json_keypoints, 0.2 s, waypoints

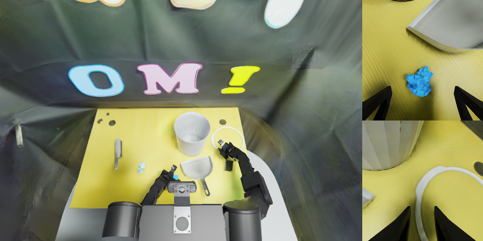R 536 -266 75, 65 39 -66, 68 -69 26, 31. L 335 57 61, 47 -34 -81, -58 -82 1, 81. Camera -102 -6 1347, 56 1 -83, -1 -100 -2
{"right": {"points": [458.9, -313.0, 154.0, 519.0, -248.6, 68.6, 553.8, -283.8, 81.8]}, "left": {"points": [278.2, 98.1, 158.2, 305.8, 15.6, 61.2, 364.3, 98.3, 60.5]}}

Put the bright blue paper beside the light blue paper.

{"right": {"points": [459.2, -313.0, 154.2, 518.9, -248.3, 68.6, 554.4, -284.2, 82.1]}, "left": {"points": [284.9, 96.7, 136.4, 313.6, 16.7, 38.9, 369.4, 95.6, 38.5]}}
